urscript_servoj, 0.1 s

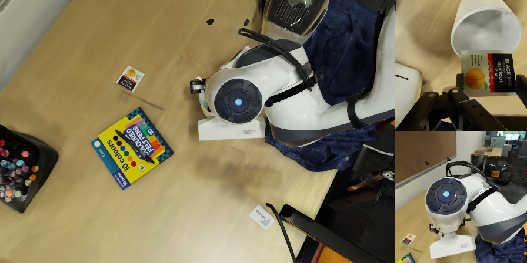R joints 13 37 1 -105 -48 141 111, 659 96 156, 24 -40 -88, 86 51 0, 62. Camera 538 436 980, 13 -24 -96, -88 -47 0
servoj([0.2294, 0.6460, 0.0259, -1.8374, -0.8359, 2.4562, 1.9384])
rq_move(74)

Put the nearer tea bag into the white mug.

servoj([0.2320, 0.6628, 0.0273, -1.8309, -0.8442, 2.4603, 1.9506])
rq_move(192)
